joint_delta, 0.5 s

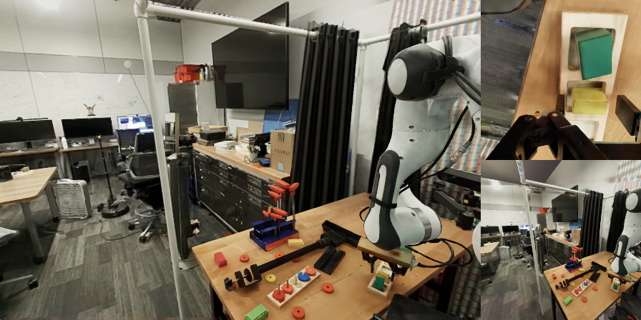R joints -39 30 -12 -149 -10 186 50, 268 -349 27, 0 -14 -99, 100 2 -1, 52. Camera 125 468 606, 69 -69 -24, -71 -70 -2

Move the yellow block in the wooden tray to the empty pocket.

R499493500500500490499448
